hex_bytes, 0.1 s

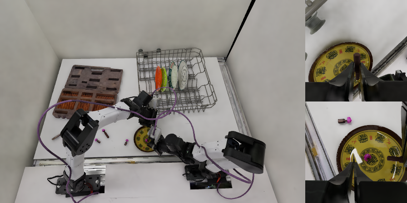R -1 930 319, -83 42 38, 42 0 91, 2. L 21 913 406, 55 83 7, 76 -47 -44, 11. Camera 984, 2 85 53, 100 -2 0

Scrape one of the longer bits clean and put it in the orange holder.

8007DA80081A8007F4FFF7FC8087FD800800800FFF
